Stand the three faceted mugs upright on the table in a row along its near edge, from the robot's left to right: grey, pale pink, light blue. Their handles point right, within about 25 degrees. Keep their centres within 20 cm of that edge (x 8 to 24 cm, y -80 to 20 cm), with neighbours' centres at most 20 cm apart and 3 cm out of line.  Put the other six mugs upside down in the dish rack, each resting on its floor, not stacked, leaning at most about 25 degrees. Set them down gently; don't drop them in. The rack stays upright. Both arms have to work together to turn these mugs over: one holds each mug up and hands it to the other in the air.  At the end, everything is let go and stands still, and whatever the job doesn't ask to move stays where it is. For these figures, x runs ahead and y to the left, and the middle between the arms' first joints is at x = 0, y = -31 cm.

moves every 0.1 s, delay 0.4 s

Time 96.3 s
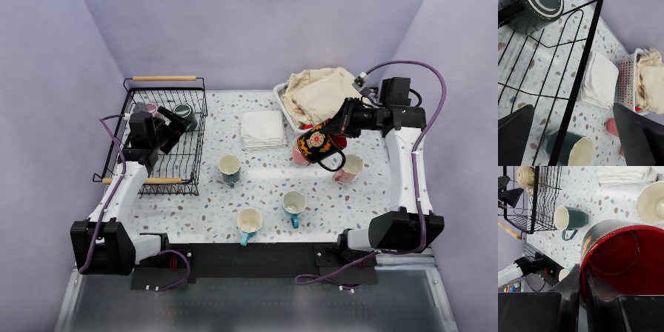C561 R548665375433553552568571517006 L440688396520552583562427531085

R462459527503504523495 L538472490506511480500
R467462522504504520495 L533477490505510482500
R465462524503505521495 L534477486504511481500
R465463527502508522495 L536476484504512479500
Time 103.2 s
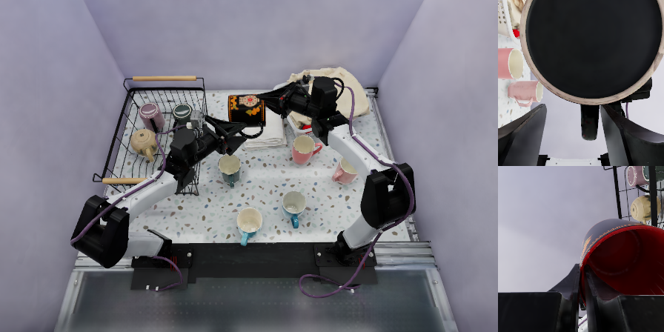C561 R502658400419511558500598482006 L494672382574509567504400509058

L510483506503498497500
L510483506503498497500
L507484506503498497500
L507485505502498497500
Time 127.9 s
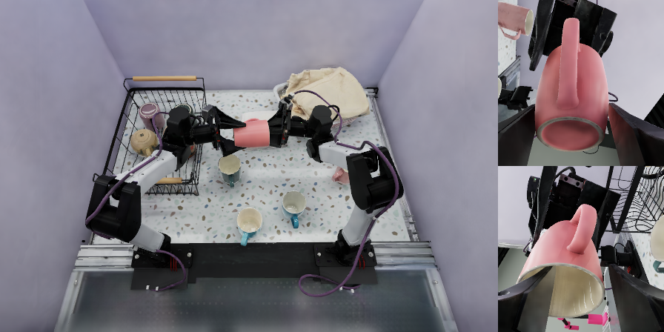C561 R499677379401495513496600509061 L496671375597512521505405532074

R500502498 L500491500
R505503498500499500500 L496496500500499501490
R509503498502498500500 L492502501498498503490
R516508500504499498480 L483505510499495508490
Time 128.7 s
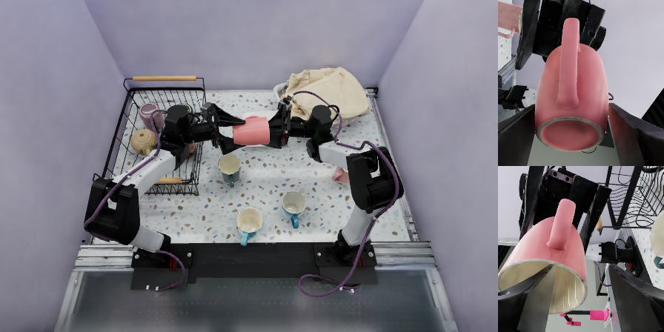C561 R500678378400496509497600508056 L495668375597512522504406533074

R498516492514498491500 L470514521503490520490
R493516489517497489500 L467517521502490522490
R492512491514497491500 L474516516501493518490
R488512487517496489500 L469517517502492520490
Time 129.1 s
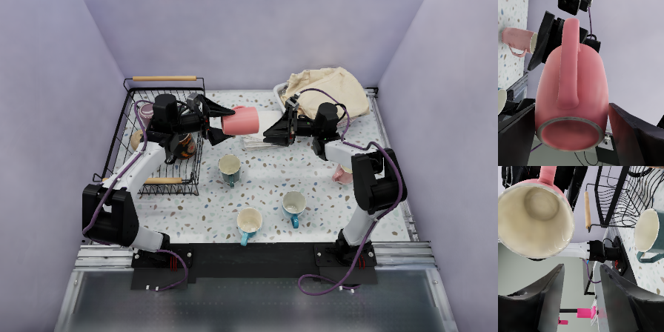C561 R505681379401501511503598517042 L484664385591522536512405528074

R487516484518496488500 L467525516500493523490
R487521479520494484500 L458527516499493527490
R488523475521493483500 L452527518500493530490
R493525475522493481500 L449530512499495531490
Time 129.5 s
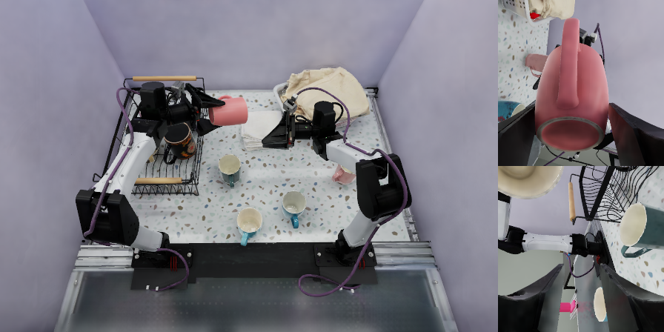C561 R503684375401508508510595530042 L476661390583532546524406523074

R499528475522493480500 L449535505496496532490
R505528477521492479500 L448537499494498532490
R509527479521491479500 L447537495493500531490
R509521487515493484500 L461534495492501524490
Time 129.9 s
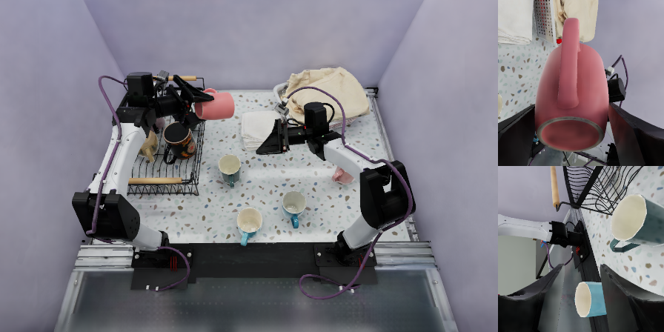C561 R500687368402519504519587546042 L465661395571545554541411520074

R513520487514493485500 L461533491491503523490
R516519487515492484500 L460533489490504523490
R513515489513493487500 L465529490491504520490
R515513489514492486500 L460529488490503521490
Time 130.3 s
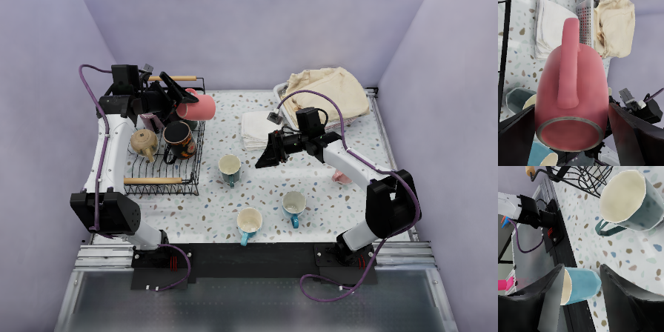C561 R500693361407536501528572564042 L450664396553561559563425522074

R518513490514491486500 L459530484489505522490
R517512492512492487500 L463529485489505519490
R520512491513491486500 L460530482487505520490
R523512490513490485500 L459531479486506520490
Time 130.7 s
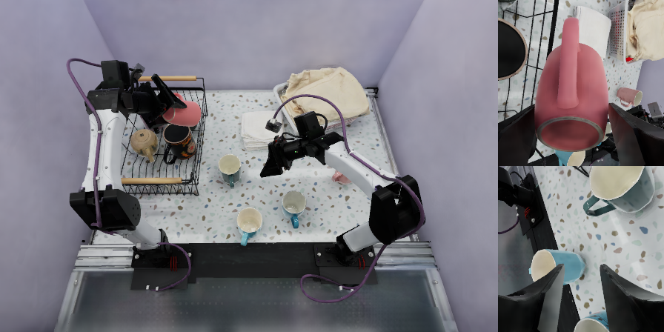C561 R504698356413549500533558575042 L438667394538573557577441523074

R521511492512491487500 L463529481486506518490
R523510492512490486500 L460530478485507518490
R525511493513490486500 L459531476484508519490
R524511493511490486500 L462530477484508517490
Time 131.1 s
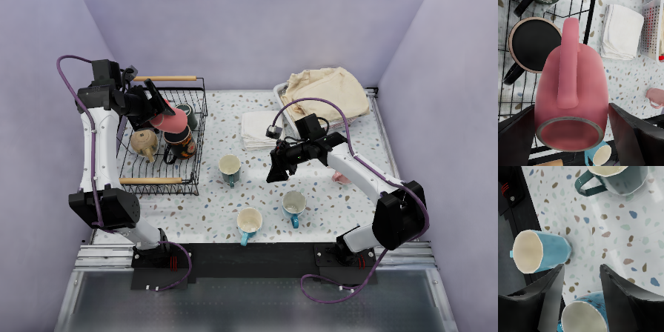C561 R509701353419558500533546582042 L429670390527580554586455524074

R526511494511490486500 L460531474483508517490
R527512494510490486500 L462530474482508516490
R526512494510491486500 L463530474482508515490
R520511496507493489500 L473528479484507511490
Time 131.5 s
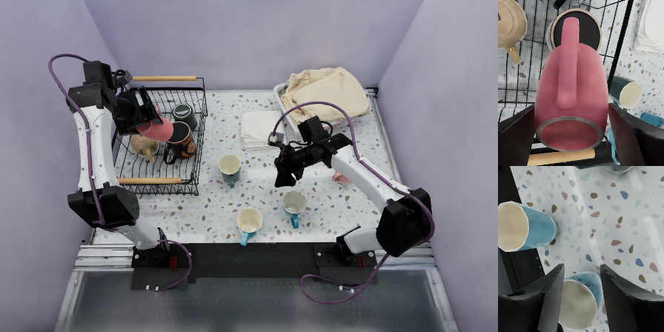C561 R516703351426567502531532590042 L418673385515587548593471523074

R518511496505495491500 L478528480484506509490
R516513496502496492500 L481528480484506507490
R516514495501496492500 L482530479483505505490
R515514494500497493500 L483530479483504504490
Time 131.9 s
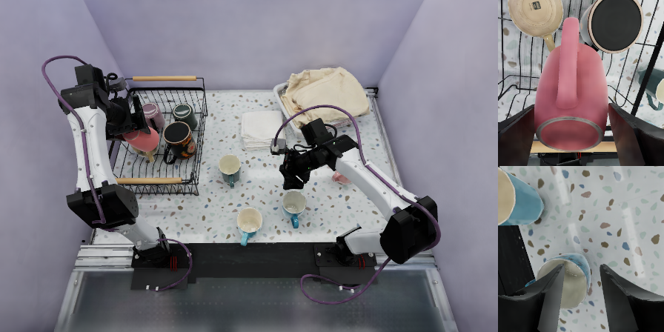C561 R522703349433575504525517595042 L407676380503591541597487521074

R514514494499497493500 L486529480484503503490
R513514494499498494500 L489528481485503503490
R510513495498499495500 L492526483486503502490
R510513495498500495500 L492525483486502501490
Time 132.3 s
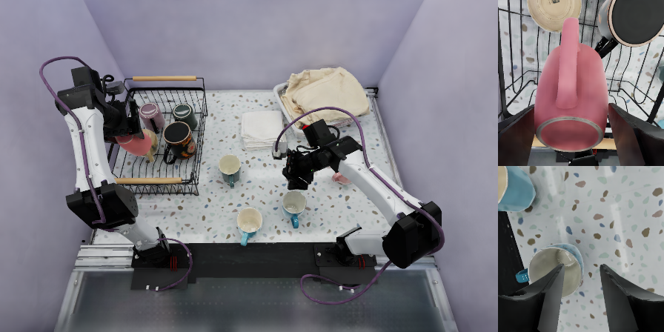C561 R526703349438578506521509597042 L402678377497593537598496518074

R510512495498500495500 L492523483487502501490
R510513495498500495500 L491524482486502501490
R509513495497500496500 L493523482487502500490
R507512496496500497500 L495521484488502500490
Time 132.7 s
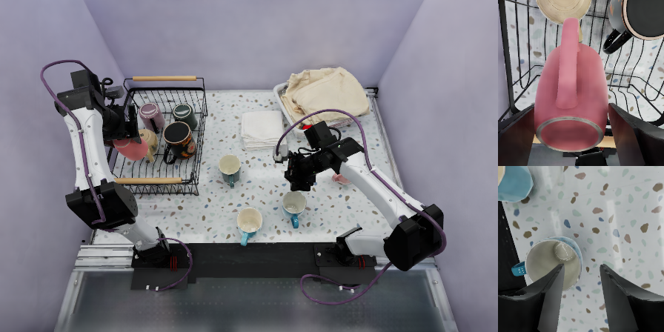C561 R527704348439579507519506598042 L400680375495594534599499517074

R506512496496501497500 L497520485488502499490
R506512496496501497500 L498519486489502499490
R505512496496501497500 L498519486489501499490
R505510497496501497500 L498519486489501499490
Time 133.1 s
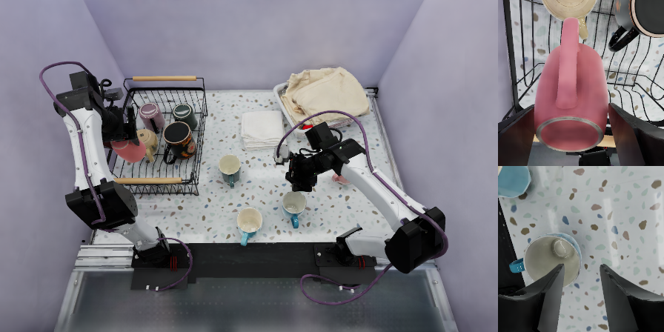C561 R528704348440580508518504598042 L398681374494594532599501517074

R503507499497500498500 L498517488490501499490
R502505500 L499512491492501499490
R500503500 L499508495495501499490
L500505498497500500490
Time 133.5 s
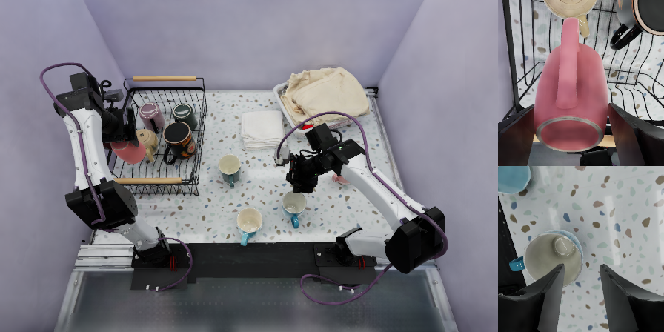C561 R529706347442581506519506598042 L398683373494595529599501516074

L500502499
hold
hold
hold
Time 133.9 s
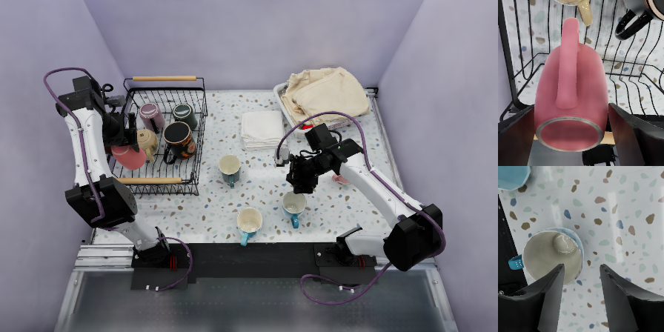C561 R530707347443582505519507598042 L397686371495597523599502515074

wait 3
R499502503502501501500 L500502503501500500490
R498505505503501502500 L498505506503500501490
R497514505503501502500 L496515507504500501490
R496520506504500502500 L494523508505500501490
R496525505504500502500 L493528507506501502490
R496526506504501502500 L491526506508501503490
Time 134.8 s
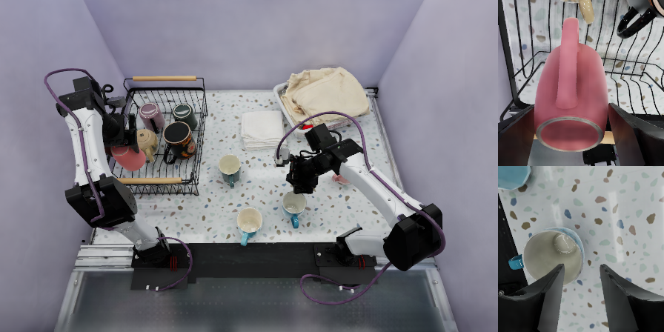C561 R530708347443582504519508598042 L397687370495597522599502515074

R497524506504501502500 L490524506510501503490
R497521506503501502500 L490523506510501503490
R497515505503501502500 L491522506509501503490
R497511504 L493520507509501502490
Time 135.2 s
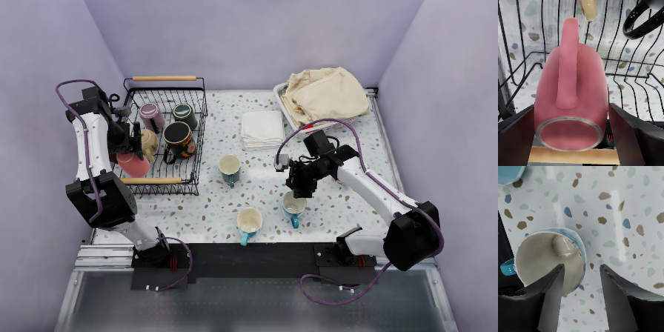C561 R531715346443582503519509598042 L397698369496599517599501515074

R497505505503501502460 L495514508509501502490
R497501505503501502460 L495510508508501502490
R497499506502501502472 L497506507507501502490
R496498504501501502493 L498505506507501501490
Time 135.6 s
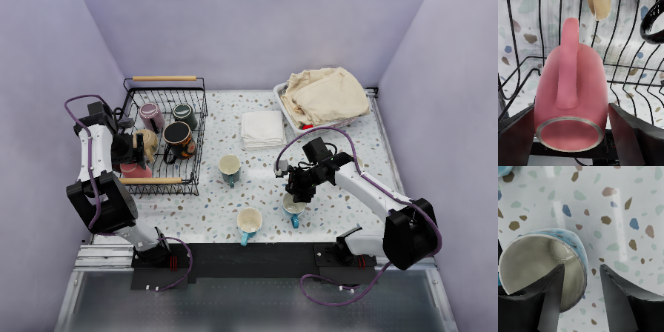C561 R531722345444583503519509598042 L396709366496599517599501516074

R496498504501500502493 L498502505506501501490
R496498503501500502493 L499500504506501501490
R495493501500501503493 L499498504505501501490
R493487498498501504493 L499498504505501501490
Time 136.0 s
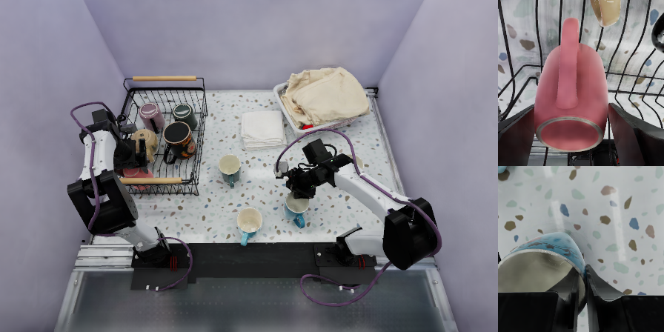C561 R531723345444583504519508598008 L395716366496598518599502516074

R490475497495503508493 L499498504504501500514
R487464496492505512493 L499498504504501500512
R485453500490508516493 L499498504504501500512
R485447503489511518493 L499498503504501500500
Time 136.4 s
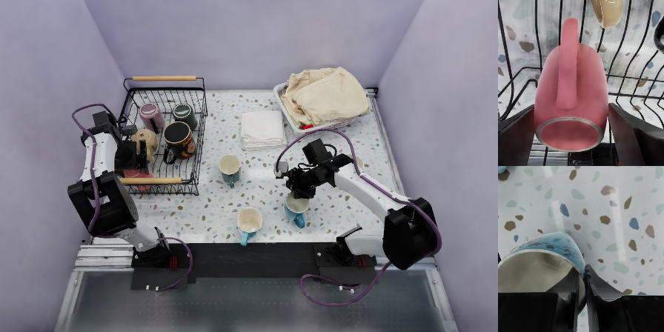C561 R531723345444583504519508598008 L395717366495598519599502516074

R485448506488513518493 L501494498501501499500
R485450505486514518493 L503490494499501499500
R483453506486514519493 L505479494500502498500
R482455508485514519493 L506468494500503497500
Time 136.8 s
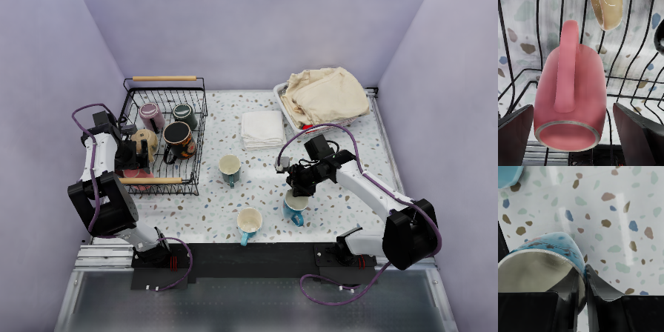C561 R530717346439579503523514596008 L395717367495598520599502516085

R481456510486514519493 L508457502507505496500
R480455512486513520493 L510453508512507495500
R479455513487513520493 L517459511517510492500
R477455515488513521493 L523465515519512490500
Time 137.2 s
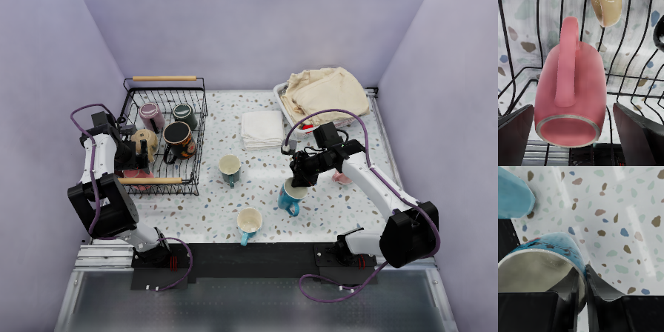C561 R528707351431572507535525590008 L395715366495598521599502515085

R476455517489512521493 L529472520520514489500
R475455519489512522493 L533476526522515488500
R476456520489511522493 L537481531523516488500
R476456520490511522493 L541485533523517487500
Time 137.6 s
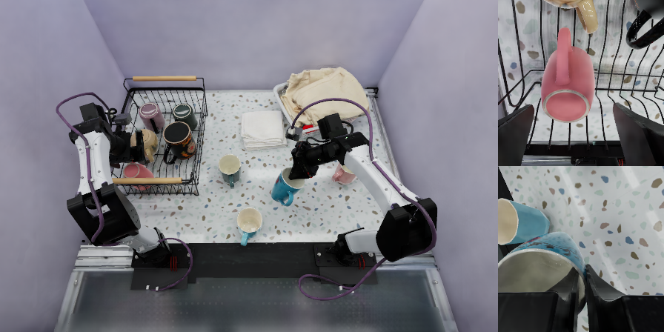C561 R526700355424565510544540580008 L397703370500594534600497509085

R476455520490510522493 L545488534522518487500
R476454519490509522493 L546487535523518486500
R477454519490509522493 L547486534523518486500
R478455519490508521493 L548484533523518485500
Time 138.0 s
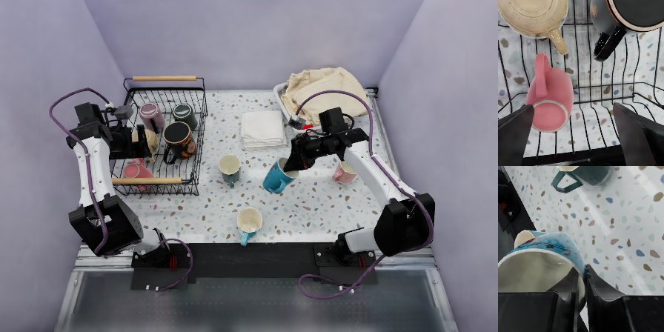C561 R521695361418555514550557566008 L406696376515584552599485495085

R479455518490508521493 L549482531523518484500
R479456517490507521493 L550481530523519484500
R480457516490507521493 L549479526523519484500
R480459515490507521493 L549477523523519484500
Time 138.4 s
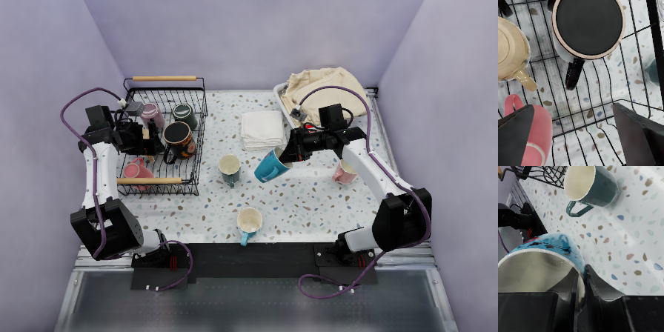C561 R517691365414548518549569553008 L417695383531573561595478478085

R482463514490507520493 L549475519523520484500
R483467514489507519493 L548474515522520485500
R485470515489508519493 L547472511522521485500
R485471516489509518493 L546471508521522486500
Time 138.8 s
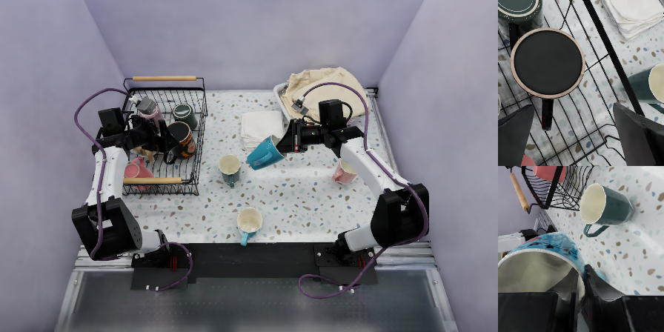C561 R512684372410537525544582537008 L432693390552553567585472456085

R485471517490510519493 L545472504520522486500
R485470519492512518493 L544474501518523487500
R485473519492512518493 L543475496517523488500
R486474519491512518493 L542474492517524489500
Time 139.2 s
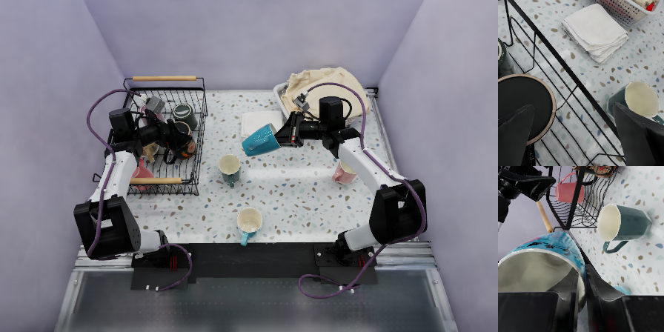C561 R510681376409529530537590523008 L443688393567535566574472439085

R487476518491512519493 L541473488516524490500
R488476518491512519493 L540473485516525491500
R489477516492511519493 L536474483514524493500
R490475514494510518493 L532478483512521494500
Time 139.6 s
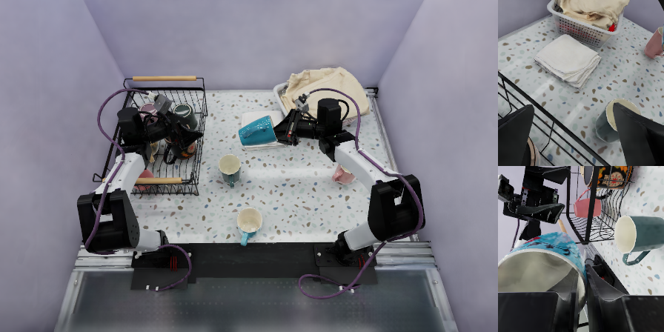C561 R507679381410522537526596506008 L455681393582516555558477422085

R492475512497508516493 L526481485510518495500
R492476509499506514493 L522484488508515497500
R493478507500505512493 L518488491506512498500
R493480505501504511493 L516489494504510498500
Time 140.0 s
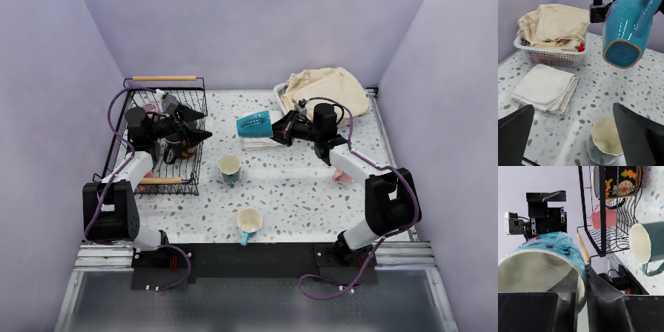C561 R504681385412518543514598488008 L466673389593501537537486408085

R494481503502503509493 L514489497503508498500
R494480502503503508493 L512492500502506498500
R495481501504502507493 L510494501500504499500
R495483500504502506493 L510495502500503499500
